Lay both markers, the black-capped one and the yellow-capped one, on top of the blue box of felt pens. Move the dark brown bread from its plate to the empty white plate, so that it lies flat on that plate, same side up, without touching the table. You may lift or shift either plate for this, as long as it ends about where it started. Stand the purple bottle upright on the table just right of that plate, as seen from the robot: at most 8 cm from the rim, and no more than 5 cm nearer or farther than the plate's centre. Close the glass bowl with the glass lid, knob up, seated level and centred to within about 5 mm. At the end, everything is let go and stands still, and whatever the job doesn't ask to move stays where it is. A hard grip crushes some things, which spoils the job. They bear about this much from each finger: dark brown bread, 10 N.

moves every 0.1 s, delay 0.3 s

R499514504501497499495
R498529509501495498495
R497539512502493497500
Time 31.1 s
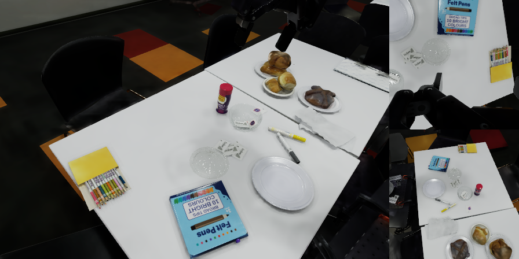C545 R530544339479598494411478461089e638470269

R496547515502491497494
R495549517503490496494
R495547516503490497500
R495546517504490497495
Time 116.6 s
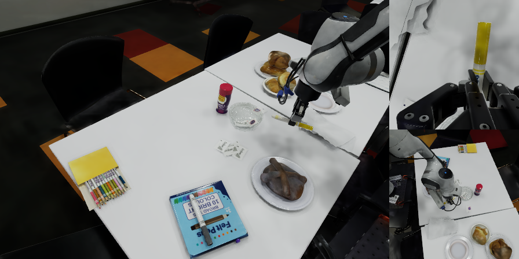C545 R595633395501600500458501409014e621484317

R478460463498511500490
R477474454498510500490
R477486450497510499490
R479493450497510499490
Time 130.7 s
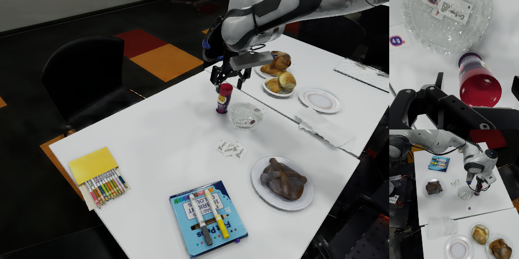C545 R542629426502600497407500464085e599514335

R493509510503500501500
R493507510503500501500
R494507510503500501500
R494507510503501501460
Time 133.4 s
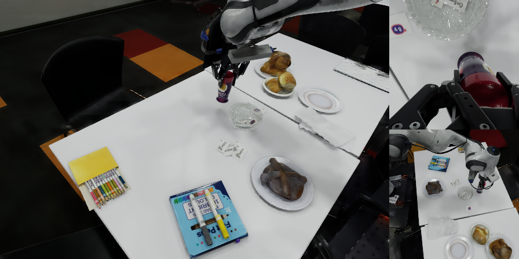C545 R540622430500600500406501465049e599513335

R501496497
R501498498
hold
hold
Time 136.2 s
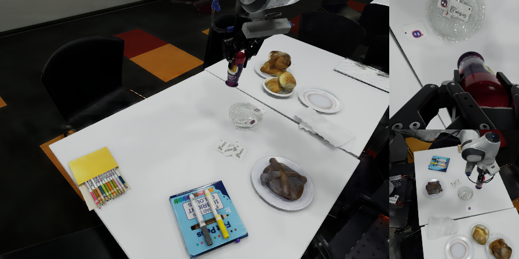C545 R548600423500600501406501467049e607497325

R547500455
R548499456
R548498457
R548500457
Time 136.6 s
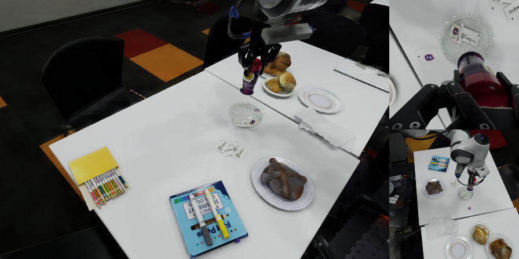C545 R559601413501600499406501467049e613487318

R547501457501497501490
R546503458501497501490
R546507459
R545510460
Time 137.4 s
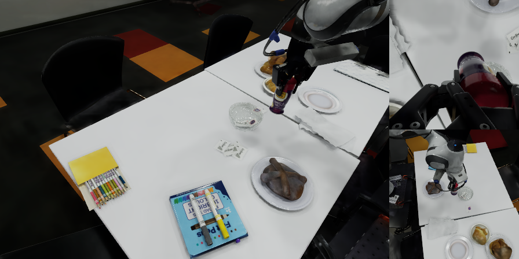C545 R581604393502600498406501466049e625476303

R540521466
R540522466
R539521467
R538523468
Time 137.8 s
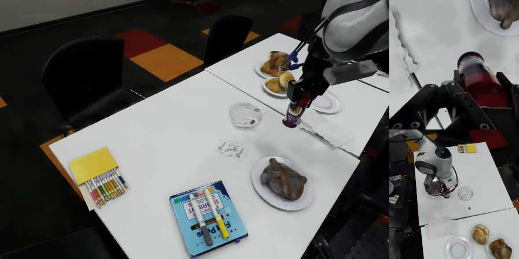C545 R592611384502600498406501466049e628474299

R536525469
R533524472
R526518478
R520518485
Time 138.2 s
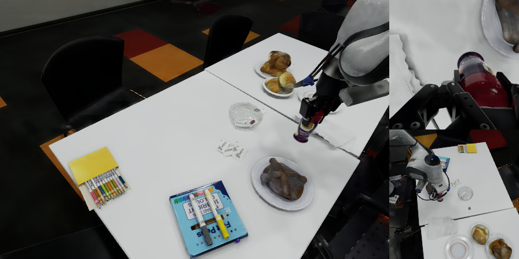C545 R601619375502600498406501466049e630473297

R514518491
R511519495
R510520497
R510519498
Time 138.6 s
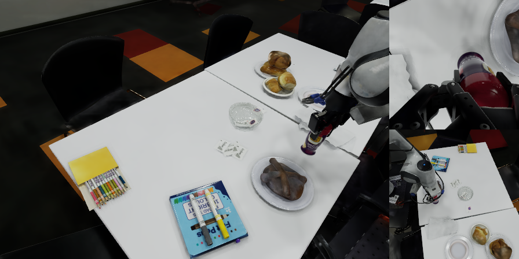C545 R606624370501600499406501465049e631473298

R509516499
R509514499
R508513499
R508512498
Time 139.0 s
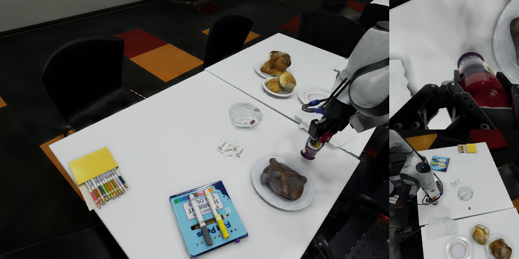C545 R607629369502600499407501464049e629475301

R507512498
R507509498
R506506499
R506504499
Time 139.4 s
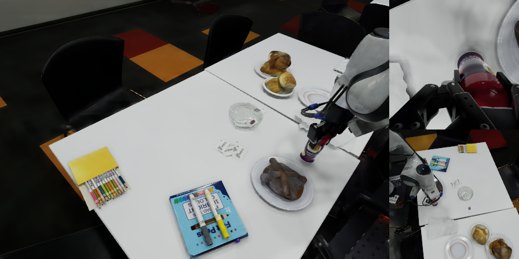C545 R608632369502600499407501464049e628476304

R505502500
R505502500
R505502500
R505502499
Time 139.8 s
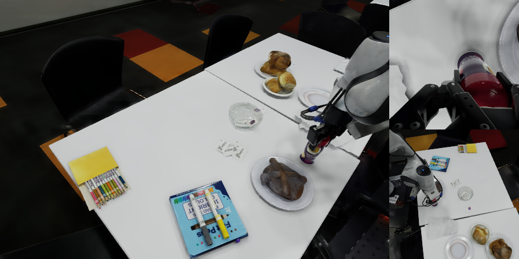C545 R608633368502600499407501464049e628476305

R504501499
R503500499
hold
hold
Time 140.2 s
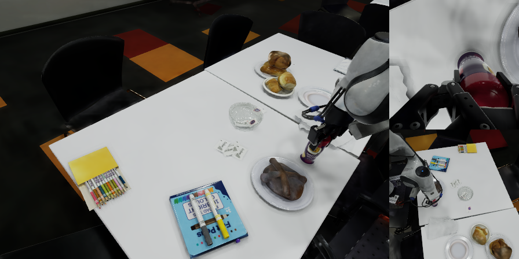C545 R609634368501600499407500464049e628476305

hold
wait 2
R499499500501500500536
R499499500501500500536
R499499499500500500536
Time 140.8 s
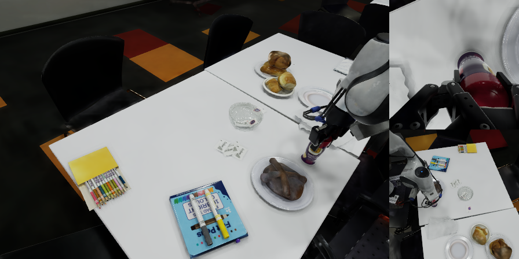C545 R610634368500600499407500465049e628476305

R499500498500500500527
R499500498500500500517
R499500498500500500507
hold
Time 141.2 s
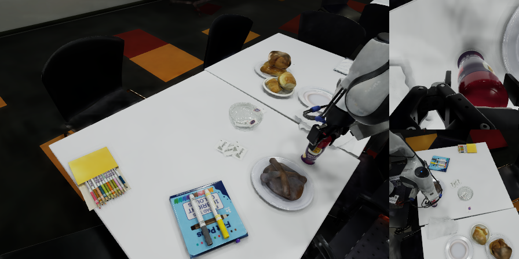C545 R610634369500600500406500465073e628476305

hold
hold
hold
hold
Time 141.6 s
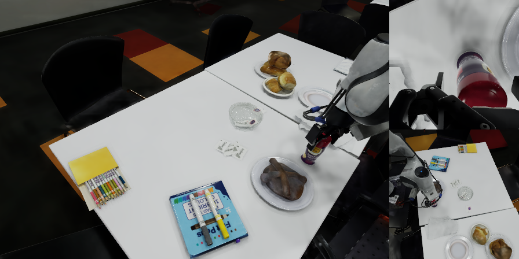C545 R609634368500600500407500464085e628476305

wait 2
R500481500
R500463500
R500446499
R501435496
R502431495
R504430494
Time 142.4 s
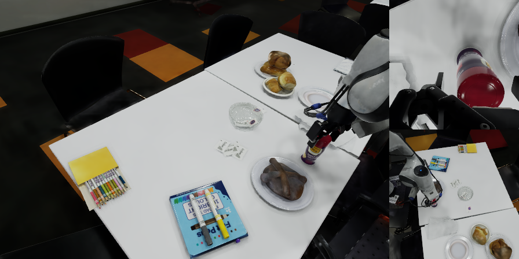C545 R609628370499600501407500464085e631474299

R505450494
R506470495499501497500
R507488496498501497500
R508499496498501496500
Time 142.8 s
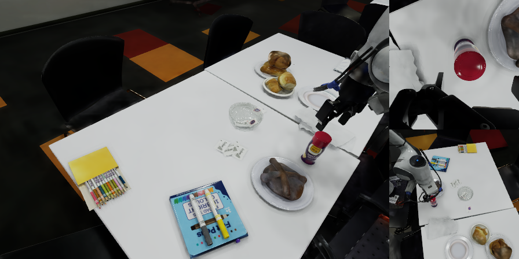C545 R608609369498600501407498464085e638470285

R507502498498501496500
R507502499498501496500
R505501500498501497500
R504500502
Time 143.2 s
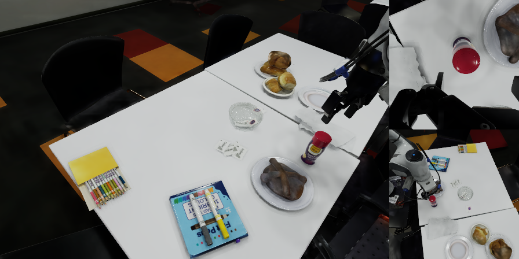C545 R608606368498600502407499464085e641470279

R502499504
R501499505
R500499505
R500501503
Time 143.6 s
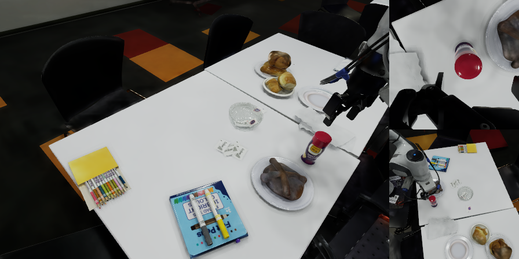C545 R609606367500600500406500465085e641470279

R499501502
hold
hold
hold
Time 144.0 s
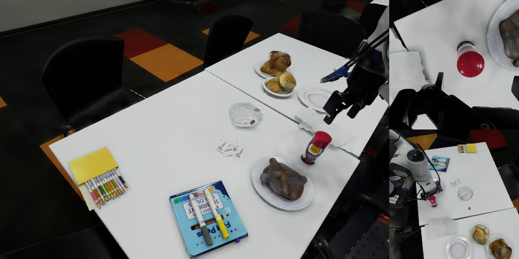C545 R610606368501600500406501465085e641470279

hold
hold
hold
hold
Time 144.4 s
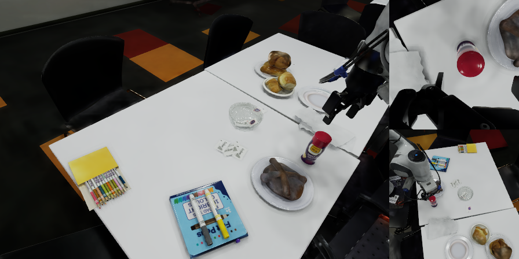C545 R609606368501600500406501465085e640470280

hold
hold
hold
hold
